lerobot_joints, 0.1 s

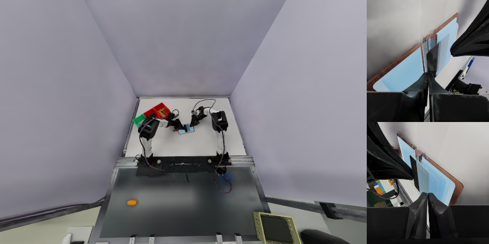R joints 14 133 93 -47 -54 3, 350 -69 26, -19 80 -58, 13 -56 -82, 0. L joints -27 117 60 5 40 -51, 324 2 19, 14 -78 -61, 12 -60 79, 2. Camera -162 13 954, 51 -1 -86, -1 -100 0
{"right_j1.pos": 14.0, "right_j2.pos": 133.4, "right_j3.pos": 93.1, "right_j4.pos": -47.5, "right_j5.pos": -54.4, "right_j6.pos": 2.8, "right_grip.pos": 0, "left_j1.pos": -26.7, "left_j2.pos": 117.4, "left_j3.pos": 60.1, "left_j4.pos": 5.3, "left_j5.pos": 39.6, "left_j6.pos": -51.4, "left_grip.pos": 2}

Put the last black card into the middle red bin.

{"right_j1.pos": 14.3, "right_j2.pos": 134.7, "right_j3.pos": 91.1, "right_j4.pos": -45.5, "right_j5.pos": -49.5, "right_j6.pos": 1.9, "right_grip.pos": 0, "left_j1.pos": -26.0, "left_j2.pos": 115.9, "left_j3.pos": 59.4, "left_j4.pos": 2.7, "left_j5.pos": 39.3, "left_j6.pos": -50.8, "left_grip.pos": 0}
